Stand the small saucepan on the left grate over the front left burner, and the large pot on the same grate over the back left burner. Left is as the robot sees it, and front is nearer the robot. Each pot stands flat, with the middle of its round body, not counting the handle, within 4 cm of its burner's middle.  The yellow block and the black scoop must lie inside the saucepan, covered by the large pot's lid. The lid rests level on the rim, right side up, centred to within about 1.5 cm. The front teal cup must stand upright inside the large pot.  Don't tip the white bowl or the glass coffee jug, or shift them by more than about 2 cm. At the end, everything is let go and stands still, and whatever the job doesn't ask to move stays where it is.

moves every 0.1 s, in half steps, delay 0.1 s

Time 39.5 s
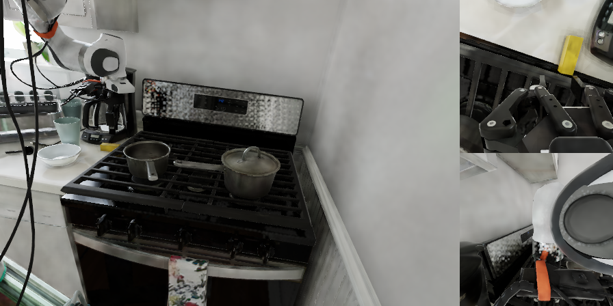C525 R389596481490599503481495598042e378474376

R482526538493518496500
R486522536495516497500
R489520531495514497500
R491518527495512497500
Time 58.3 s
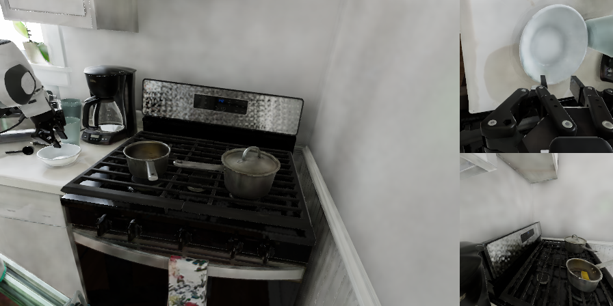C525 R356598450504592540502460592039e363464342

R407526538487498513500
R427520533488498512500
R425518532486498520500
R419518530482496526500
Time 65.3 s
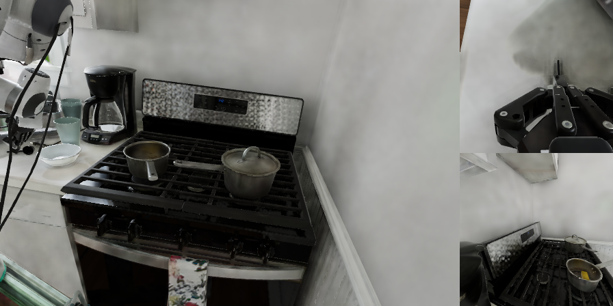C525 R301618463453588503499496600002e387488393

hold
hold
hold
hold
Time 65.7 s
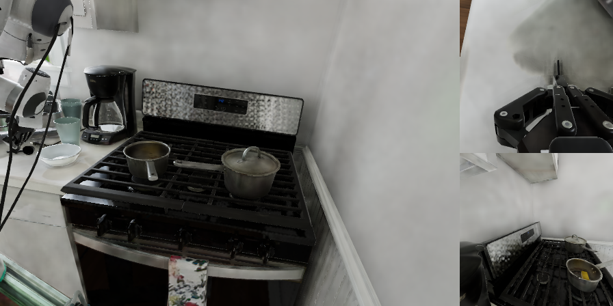C525 R301618463453588502499497600002e387488393

hold
R508474491
R517446484
R525418478
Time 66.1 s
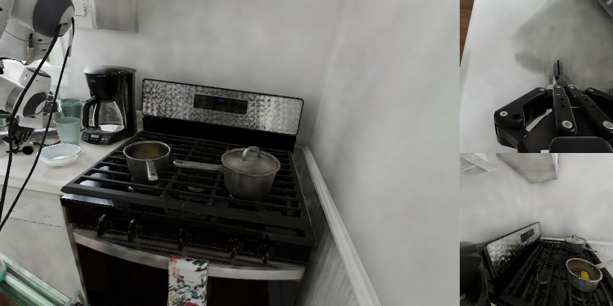C525 R301617462452588502499498600002e389488392

R539402470
R539426470504502493498
R535458472503502490498
R524488475502502489498
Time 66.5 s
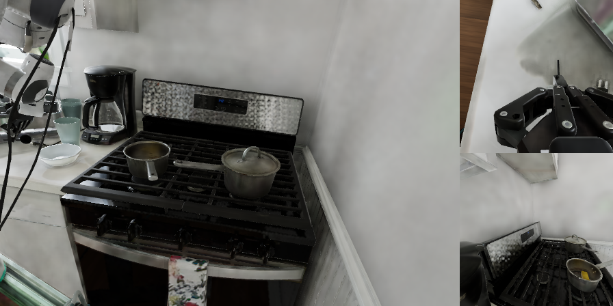C525 R303604461449586502498497600002e393483385

R515500479501502491498
R512502484501502494498
R512500488501502494498
R511498493503502495498
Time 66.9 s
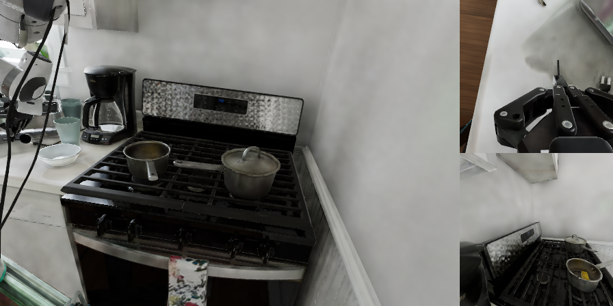C525 R304604459451587501498498600002e392481382

R510496499503502495498
R506498501
hold
hold
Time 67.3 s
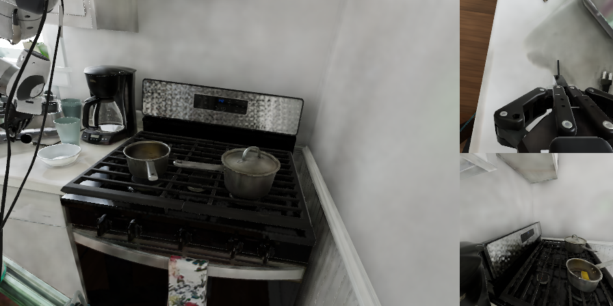C525 R306604458453588502499497600002e390479380

R493502503
R493502503
R493502503
R495502501
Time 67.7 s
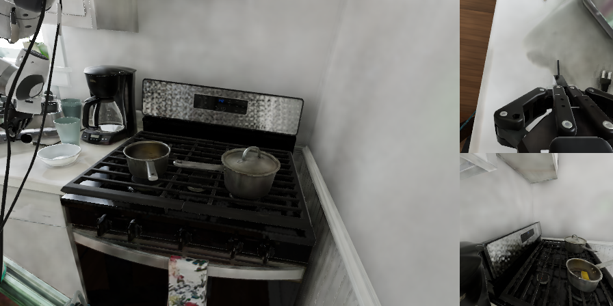C525 R306604458453588503499497600002e390478380

R496502502
R496502502
R497502501
R497502501
R526500495
R556496489497500498498
R586490482
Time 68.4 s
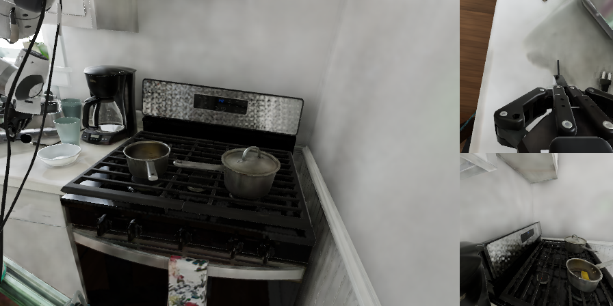C525 R306604458453588503500497600002e390478379

R577488481
R584486473495500492498
R587486468495500490498
R597484463495498490498
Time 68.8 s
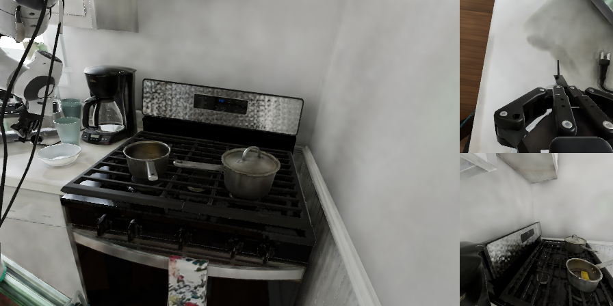C525 R317603458452588502501498600002e394477375

R583486466496498488498
R590488468496498488498
R594488468494498487498
R601486468493498489498
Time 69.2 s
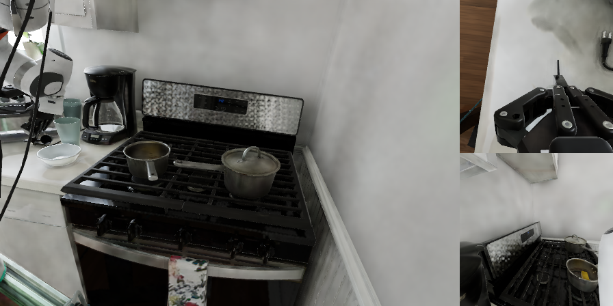C525 R328601455454589502502499600002e395473369

R586488473495498490498
R590488475495498490498
R592488476494498491498
R601488477494498491498
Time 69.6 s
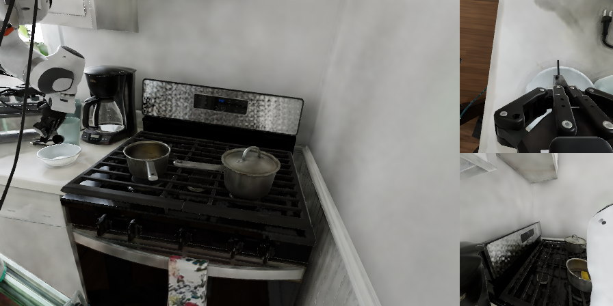C525 R340599454455589501503500600002e394471362

R583490478494498491498
R584488481494498491498
R585486483492498493498
R596482488492500493498
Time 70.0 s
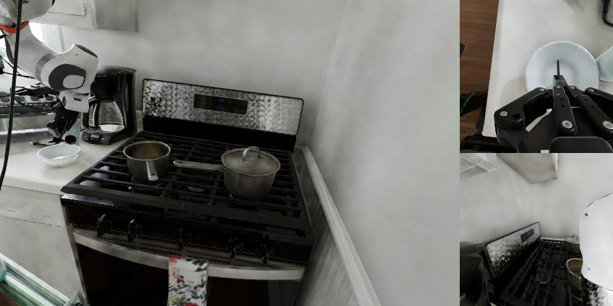C525 R352598452457590500503501600002e393469358

R580482492492500493498
R583478494493498496498
R585476495493498496498
R596474495493498496498
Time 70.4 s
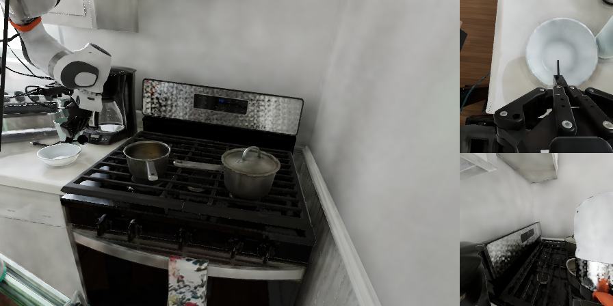C525 R364597452458591499505503600002e393468356

R584478497493498496498
R589478493493498496498
R594476491493498496498
R605474489494498494498
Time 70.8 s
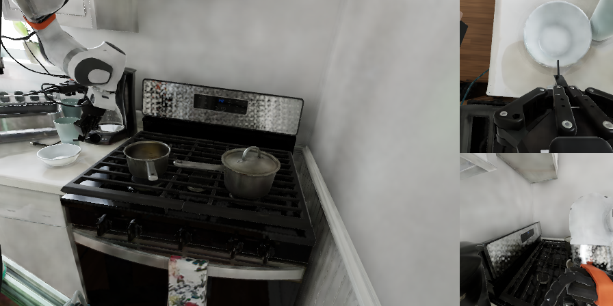C525 R374594453457590499506504600002e394468355

R589478488494498494498
R591478485494498494498
R595478482494496494498
R604474479494496494498
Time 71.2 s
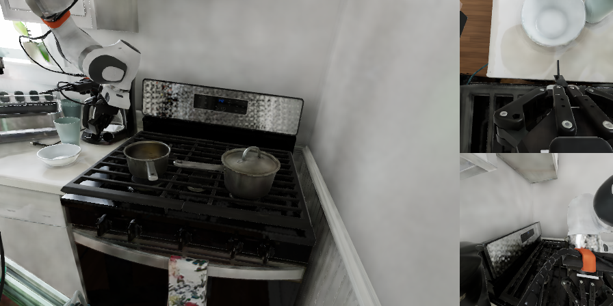C525 R387592453457590500508503600002e396468354

R589478481496498495498
R591476478
R593476474497498498498
R602472470497498498498
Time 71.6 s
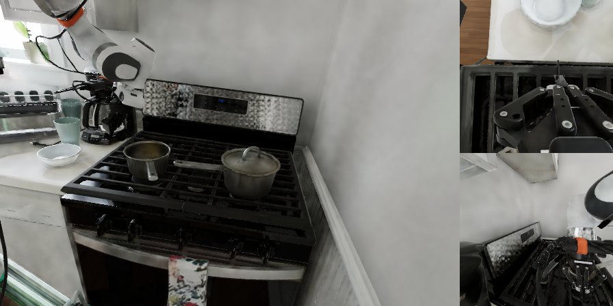C525 R398590453457590502509502600002e397469353

R586476473
R588478471499498497498
R590482470501498498498
R598482466500498500498
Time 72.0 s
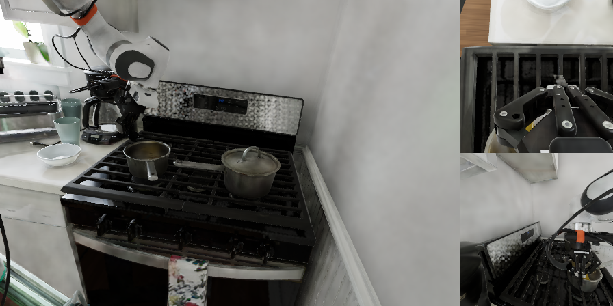C525 R410587451457590505511500599002e399469351

R582484468
R580502469499500502498
R576520471501500503498
R580536469
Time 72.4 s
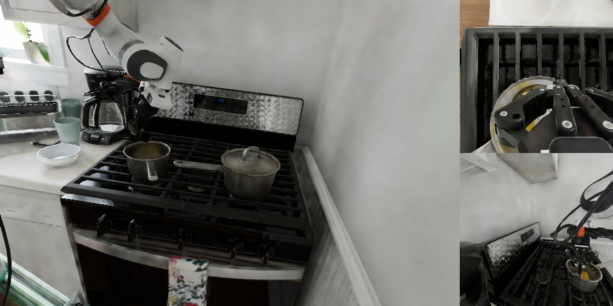C525 R422587448457590507512498599002e402470350

R566554476501500503498
R548564487
R529568494
R516562496499498502498
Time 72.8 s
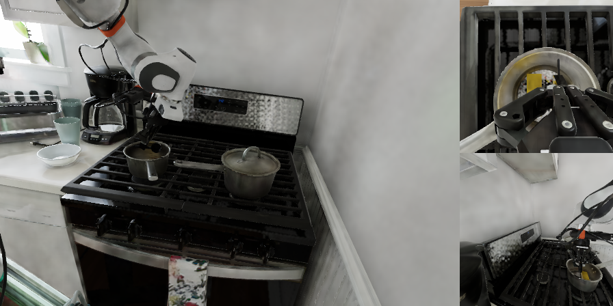C525 R431594444456590509514497599002e409473348

R511548497
R509540496
R509532494
R509528494
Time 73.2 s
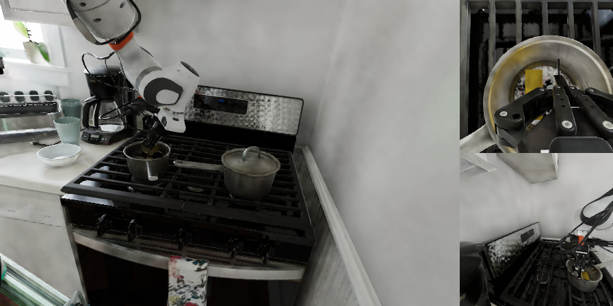C525 R432601445454588510514496599002e416477349

R509526494
R510526492
R508526491496500495498
R508526491496500495498
